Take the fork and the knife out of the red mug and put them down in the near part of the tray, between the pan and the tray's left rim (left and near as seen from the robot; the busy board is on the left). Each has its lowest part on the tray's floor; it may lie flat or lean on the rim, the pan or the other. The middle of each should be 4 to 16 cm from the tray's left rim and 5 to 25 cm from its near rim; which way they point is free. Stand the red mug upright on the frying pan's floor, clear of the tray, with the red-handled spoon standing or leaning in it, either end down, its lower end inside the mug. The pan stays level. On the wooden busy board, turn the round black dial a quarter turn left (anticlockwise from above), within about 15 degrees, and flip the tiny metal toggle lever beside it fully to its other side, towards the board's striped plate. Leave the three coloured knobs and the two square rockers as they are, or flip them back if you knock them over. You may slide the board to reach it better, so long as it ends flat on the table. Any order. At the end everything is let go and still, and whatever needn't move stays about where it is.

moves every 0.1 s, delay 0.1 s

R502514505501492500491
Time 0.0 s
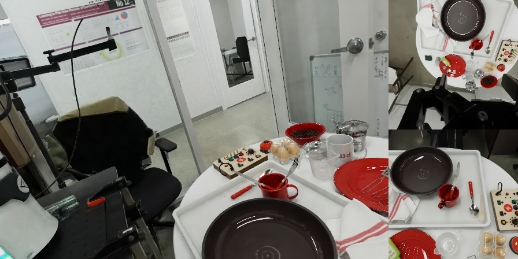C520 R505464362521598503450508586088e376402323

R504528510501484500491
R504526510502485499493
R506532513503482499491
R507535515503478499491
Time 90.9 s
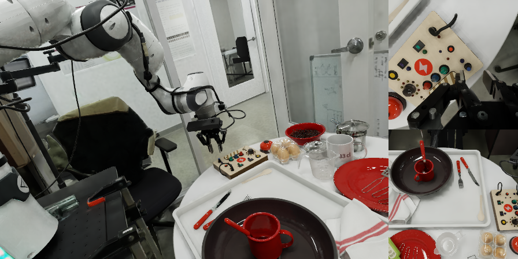C520 R491617477500600499405500532036e439479400

hold
hold
hold
hold
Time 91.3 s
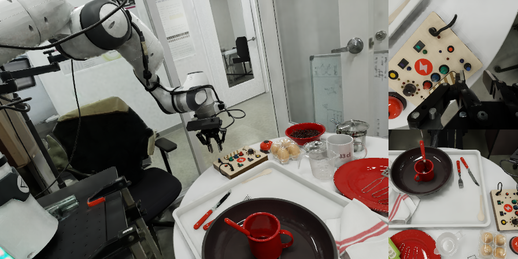C520 R491616477500600499405500532036e439479400

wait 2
R501509501
R502516502
R502521503
R503524504
R504524506
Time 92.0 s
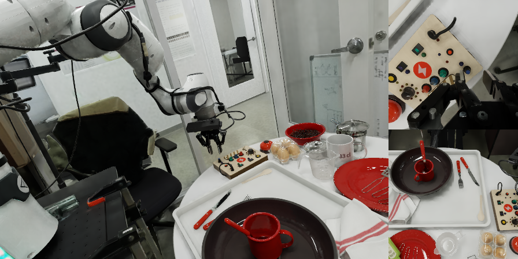C520 R490618476499600498405500532036e439479400

R506522508
R506520509
R507519510
R507518510
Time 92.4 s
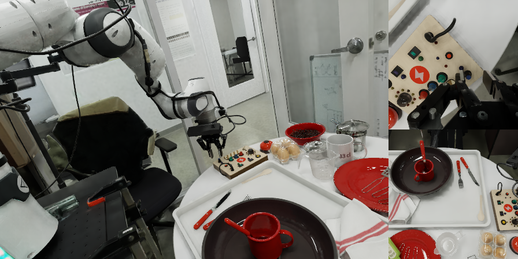C520 R490622475499600498405500532036e439483400

R506517509
R506514508
R505512507
R505509507
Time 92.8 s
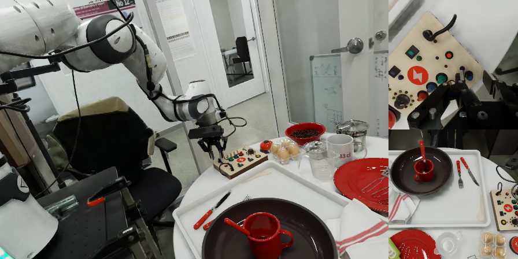C520 R490625476499600499405500532036e439486400

R505508506
R504508506
R504508506
R504506506
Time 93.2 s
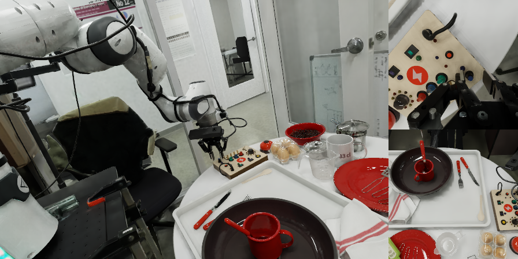C520 R490626476500600499405500532036e439488399

R505502507
R506497507
R505494506
R503495504
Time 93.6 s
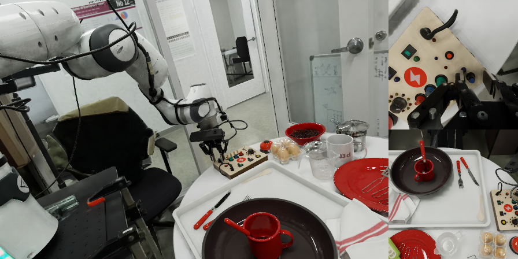C520 R491628477500600499405500532036e439491399

R501497501
hold
R499500498
R499500498
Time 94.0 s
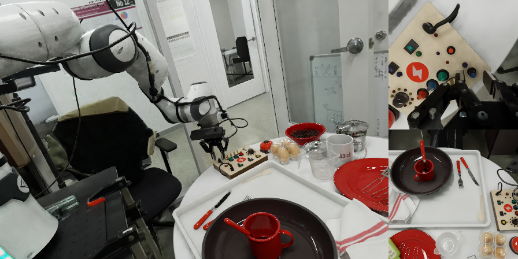C520 R492627478500600499405501532036e439491399

R499500498
R499500498
R499500498
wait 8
R500498501501500500464
R500498501501500500464
R500498501501500500466
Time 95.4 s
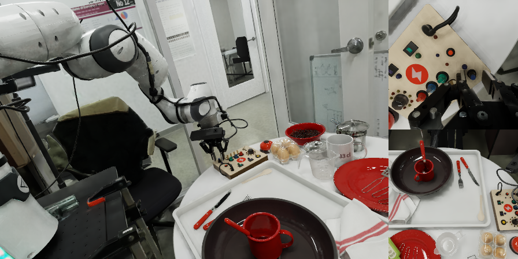C520 R492627477500600499405500532028e439491399

R500498501501500500477
R500499501501500500488
R500499501501500500491
R500499501501500500492
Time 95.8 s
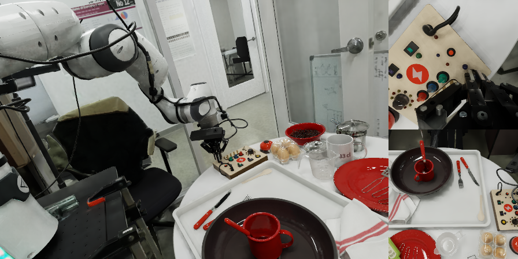C520 R492627477500600499405501532008e439491399

R500499501500500500492
hold
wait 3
R492499496
R484499491
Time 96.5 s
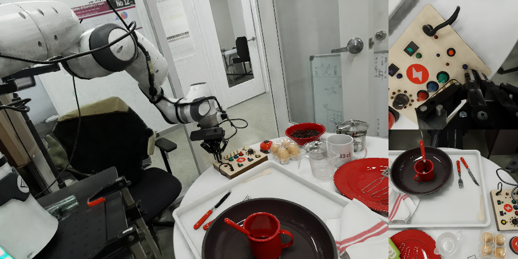C520 R492627477500600499405501532008e439491399

R476499486
R470499482
R466499480
R464499478
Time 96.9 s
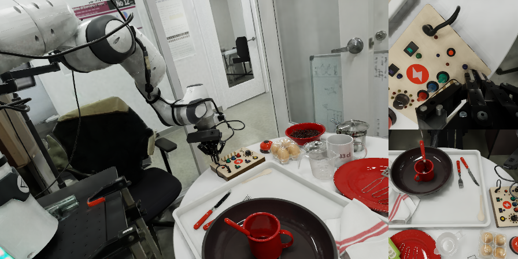C520 R487627475501600500405501532008e438485400

R464499478
R465499477
R467499478
R471499480
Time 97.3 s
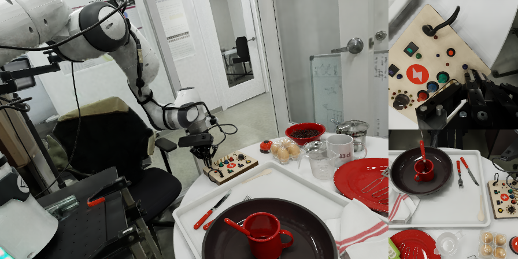C520 R479627470501600500405501532008e436478401

R475499483
R482499488
R486499491
R488499493
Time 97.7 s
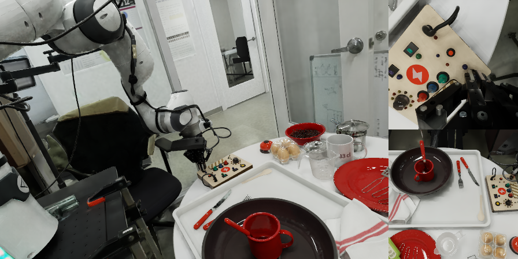C520 R472627465500600499405500532008e435474402

R489499494
R489499495
R489499496
R489499496
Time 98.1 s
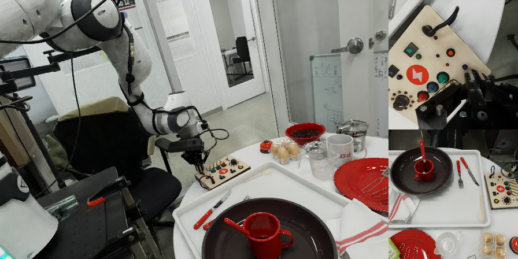C520 R470627463500600499405500532008e434472402

R491499498
R493499499
R496499501
R497499502
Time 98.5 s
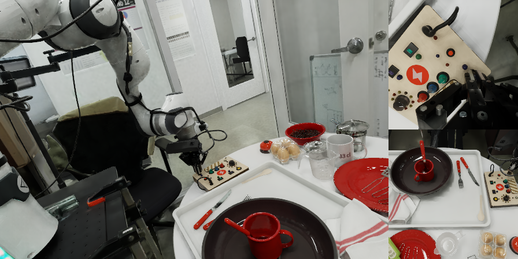C520 R468627462500600499405500532008e434471402

R498499502
R498499502
R498499502
R499499502
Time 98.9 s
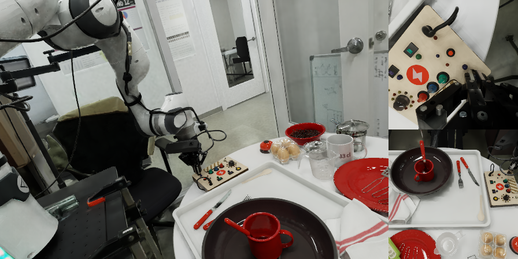C520 R467627462500600499405500532008e434471402

hold
hold
R502500500
R502500499
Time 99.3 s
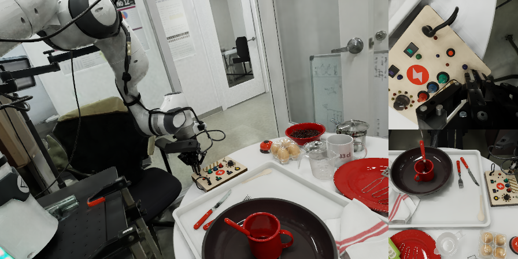C520 R467627462500600499405500532008e433471403

R502500499
R502500499
R502500500
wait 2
R501500500501500500530
R501500501501500500530
R500500500500500501529
R499502499500500501519
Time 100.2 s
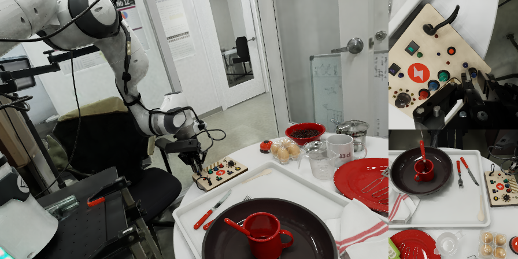C520 R468627463501600500405501532024e433471403

R498503497499500501510
R498503497
R498503498
R499502499
